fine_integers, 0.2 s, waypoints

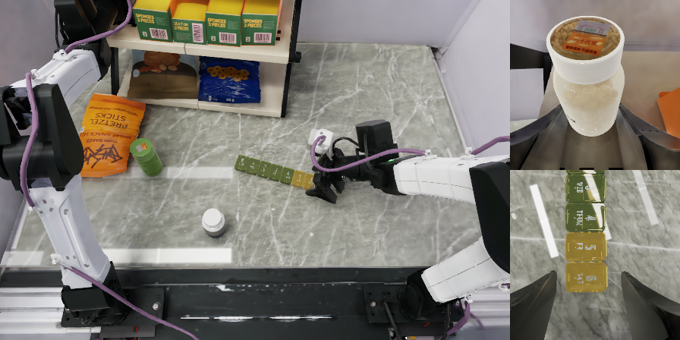R 286 -122 33, 24 77 -58, 95 -31 -1, 68. L 661 328 251, 99 -13 -1, -13 -99 2, 49. Camera -52 32 755, 45 -2 -89, -1 -100 2
28646,-12247,3337,-19415,-14051,-9851,6827,66120,32815,25078,21618,-1189,21367,4937

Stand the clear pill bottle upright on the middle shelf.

28645,-12247,3337,-19416,-14050,-9850,6790,66628,32378,23672,22392,-1250,20795,680
